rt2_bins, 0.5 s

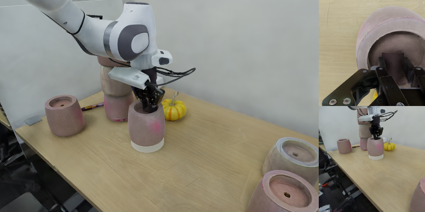R 567 38 159, 8 -1 -100, 2 100 -1, 31. Camera 76 -368 556, 69 50 -52, 59 -81 0

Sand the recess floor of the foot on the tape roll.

0 99 128 129 128 128 128 255
